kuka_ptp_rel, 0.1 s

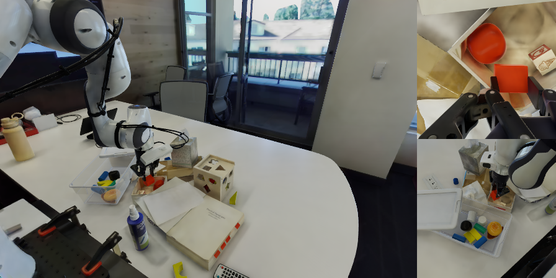R joints -4 46 11 -120 -20 168 -56, 547 115 85, 4 7 -100, -98 21 -3, 39. Camera 8 -525 666, 77 45 -45, 50 -87 -1

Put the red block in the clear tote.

PTP_REL {A1 -0.72, A2 -3.37, A3 1.86, A4 -1.38, A5 1.21, A6 -2.29, A7 0.95}
GRIP(0.0)
